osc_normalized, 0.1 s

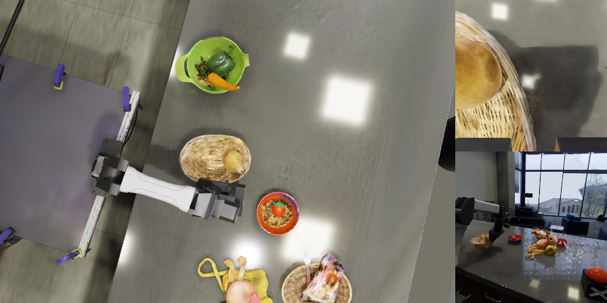R 349 28 85, 9 39 -92, 11 -92 -38, 5. Camera 428 7 1439, -2 9 -100, 98 22 0

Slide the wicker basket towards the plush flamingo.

[-0.005, -0.089, 0.002, 0.000, -0.001, -0.023, 1.00]
